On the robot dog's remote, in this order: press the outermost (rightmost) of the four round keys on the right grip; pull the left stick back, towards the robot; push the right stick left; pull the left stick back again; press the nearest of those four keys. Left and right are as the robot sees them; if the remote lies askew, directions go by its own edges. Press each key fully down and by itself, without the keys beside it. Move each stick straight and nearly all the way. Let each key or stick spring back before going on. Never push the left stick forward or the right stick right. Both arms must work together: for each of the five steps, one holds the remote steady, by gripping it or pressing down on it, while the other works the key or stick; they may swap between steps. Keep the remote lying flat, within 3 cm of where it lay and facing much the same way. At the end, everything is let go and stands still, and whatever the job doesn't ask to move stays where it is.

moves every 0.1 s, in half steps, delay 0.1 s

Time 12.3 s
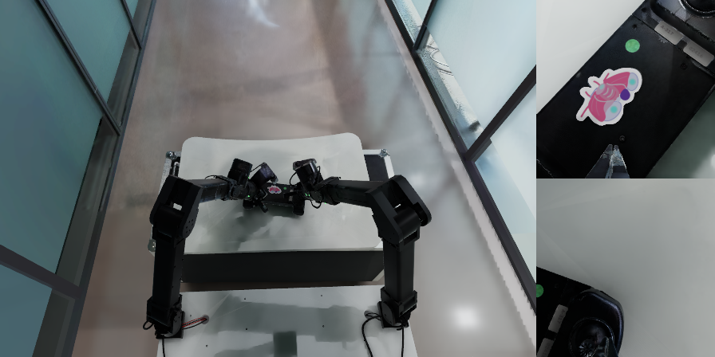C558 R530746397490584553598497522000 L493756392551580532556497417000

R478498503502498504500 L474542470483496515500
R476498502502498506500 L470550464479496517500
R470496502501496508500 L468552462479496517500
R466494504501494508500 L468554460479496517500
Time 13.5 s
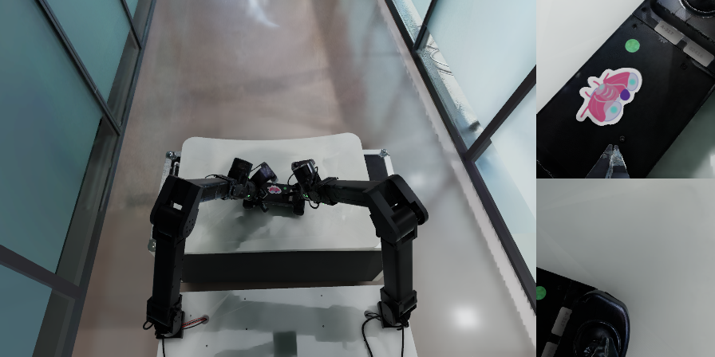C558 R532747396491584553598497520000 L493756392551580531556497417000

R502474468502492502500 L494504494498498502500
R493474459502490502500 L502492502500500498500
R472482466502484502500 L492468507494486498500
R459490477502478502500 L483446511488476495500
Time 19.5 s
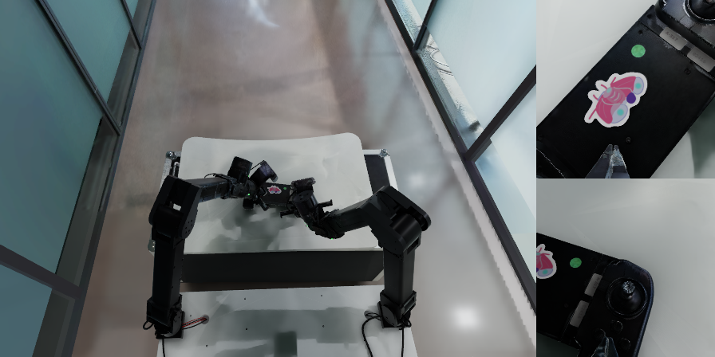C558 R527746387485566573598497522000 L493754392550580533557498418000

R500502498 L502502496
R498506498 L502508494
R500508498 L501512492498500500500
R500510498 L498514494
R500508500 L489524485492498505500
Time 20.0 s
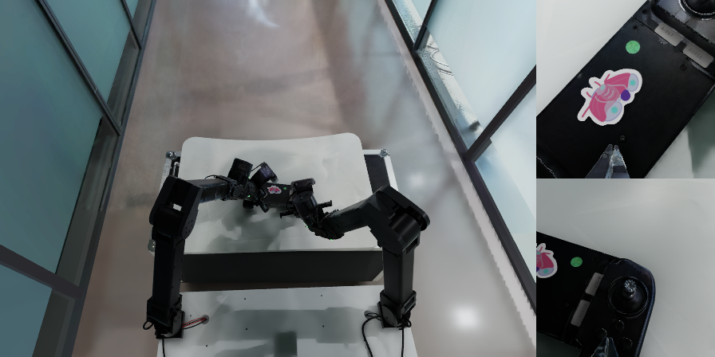C558 R527747387485566574598498522000 L493756391550580532557497418000

R500508500 L481534477485496511500
R502510498 L476542470481496513500
R502514496498500498500 L472550464479496517500
R509528485490498493500 L470550462479496517500
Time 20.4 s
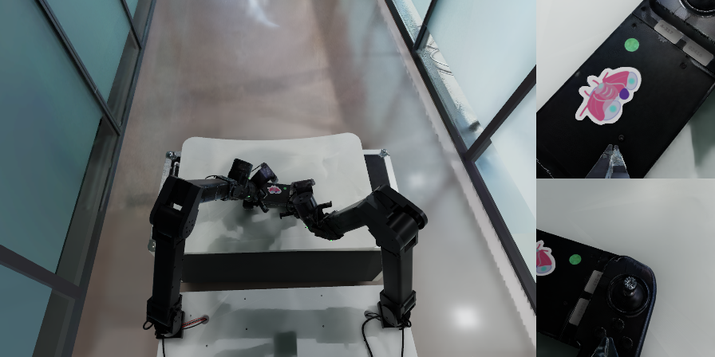C558 R527748387485566574598497522000 L493756391550581532557497418000

R514540475485496489500 L468552462479496517500
R516544469481496489500 L468554460479496517500
R518550465479496487500 L467556458479496519500
R516542471483496489500 L468554460479496517500
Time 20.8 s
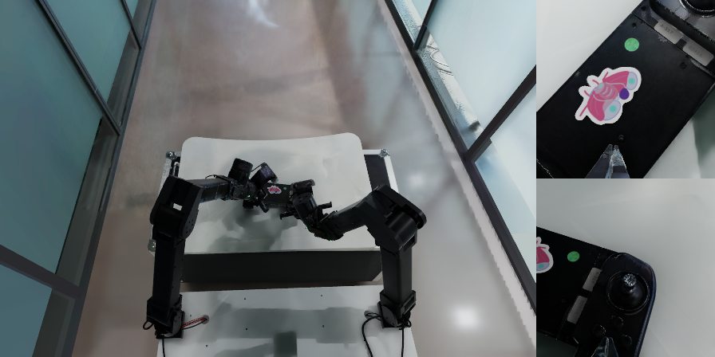C558 R527749386486566573598497522000 L493756391550581531557497418000

R511532479486496493500 L470552462481496517500
R507510490494498498500 L472548466481496515500
R500490502502500502500 L476544468483496513500
R500476498 L483530479489498509500
R500466494 L491518489494498504500
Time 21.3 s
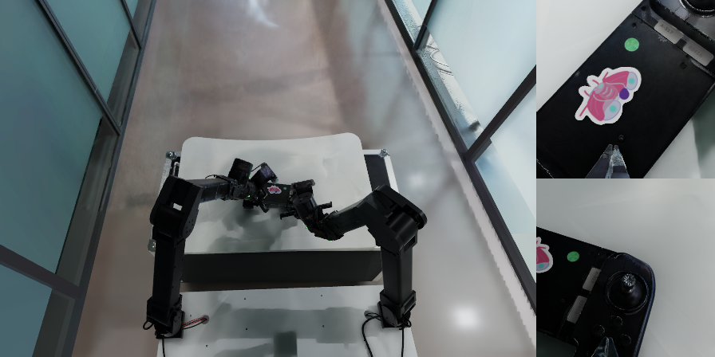C558 R527747386485566574598497522000 L493756391550581531557497418000

R507458480 L496504496498498500500
R516456471 L502490504502500498500
R525452457498500498540 L494468498
R531452446498500498540 L484446493
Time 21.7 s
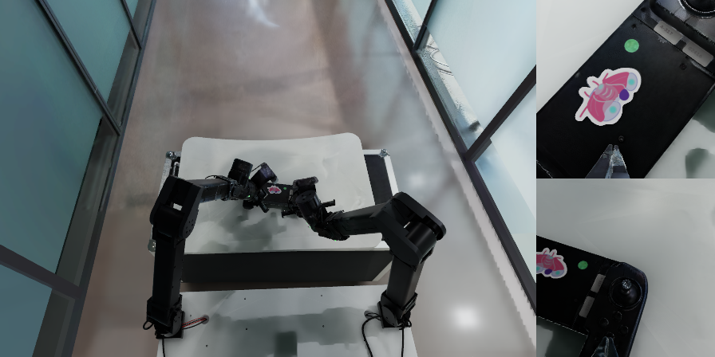C558 R529737382484565574598498522011 L493755391550581531557497418000

R534456440496500498540 L467424480
R536460438496500498540 L450422465
R532470444496500498540 L437432452498500500540
R529478450498500496528 L431440446498500500540
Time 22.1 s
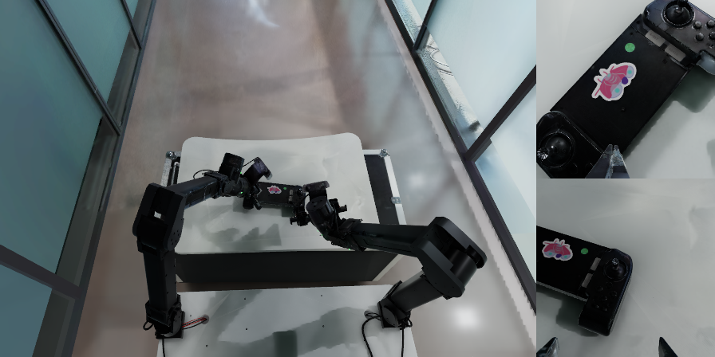C558 R535727371484565574597499523076 L485740386551580533557498418011

R522488463498500496511 L443458454498500500540
R516494475 L456470463498500500540
R509500487 L477488479498500502540
R504502492 L491496491498500502529
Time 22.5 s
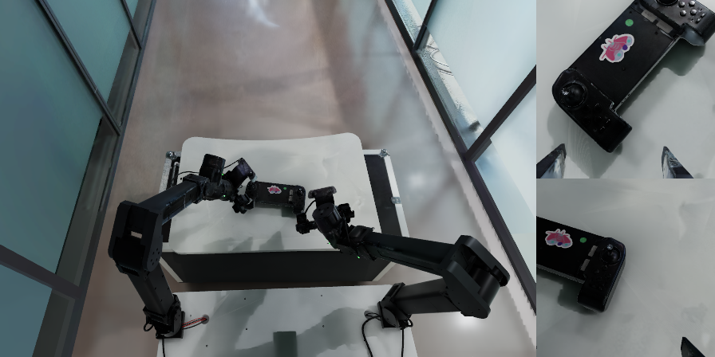C558 R537725366484565574597498523087 L476733379551580533557497418080

R504504496 L498500498498500500513
R504504498
R502504498
R502502500
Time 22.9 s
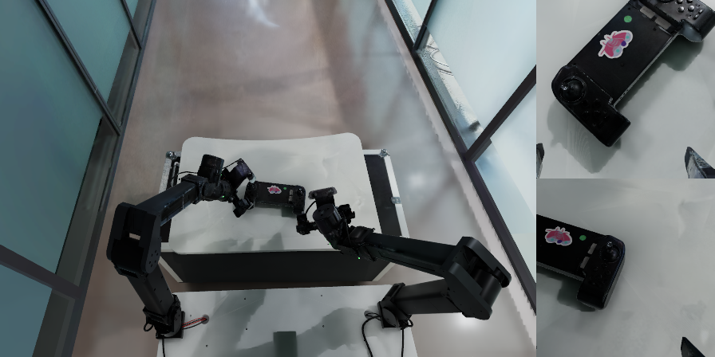C558 R537725366484565574597498523087 L476733379551580532557497418087

R502502500
hold
hold
hold
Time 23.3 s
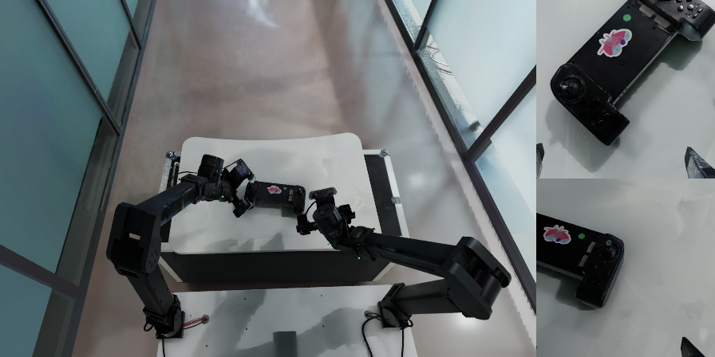C558 R538725366485566574597497523087 L476733378551580532557497418087

hold
hold
hold
hold
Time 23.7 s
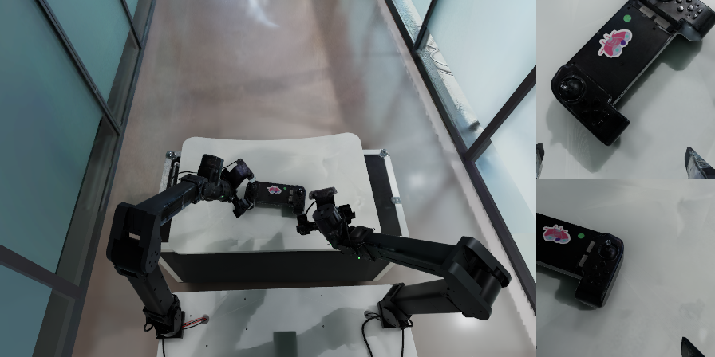C558 R538725366485566574597497523087 L476733379551580532557497418087

hold
hold
hold
hold
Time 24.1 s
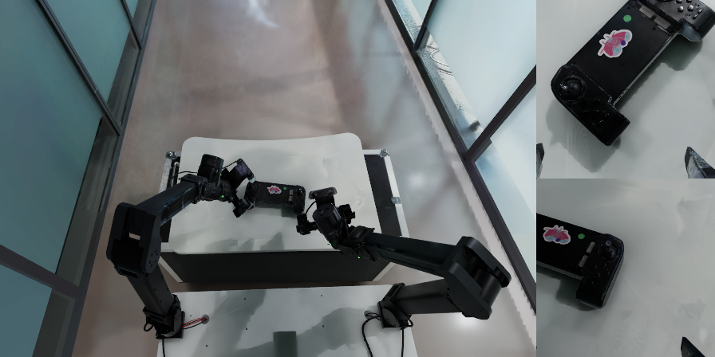C558 R538725366485566574597497522087 L476733379551580532557497418087

hold
hold
hold
hold
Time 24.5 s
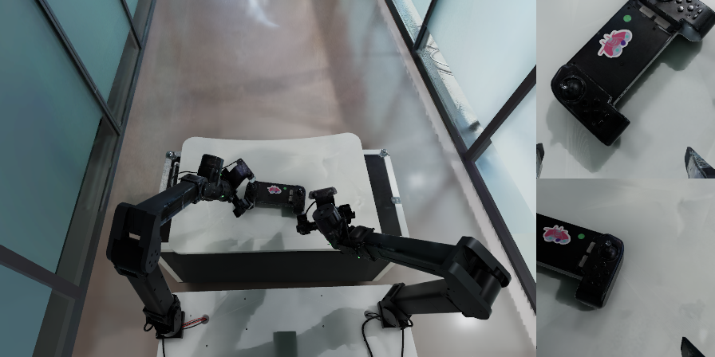C558 R538725366485566574597497522087 L476733379551580532557497418087

done
